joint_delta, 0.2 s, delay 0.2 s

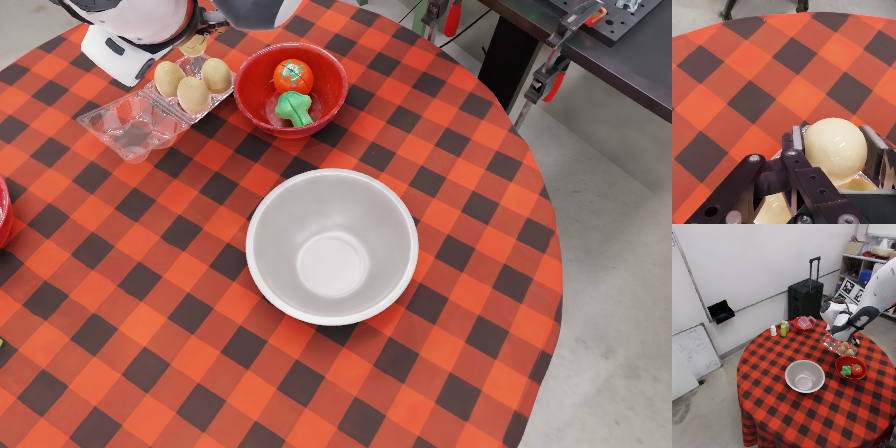R joints -4 56 -15 -90 -30 124 -45, 546 -287 85, -39 -50 -77, -80 60 2, 44. Camera 786 261 599, -32 -32 -89, -73 69 1

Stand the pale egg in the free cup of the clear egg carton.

R494544502532502515509460
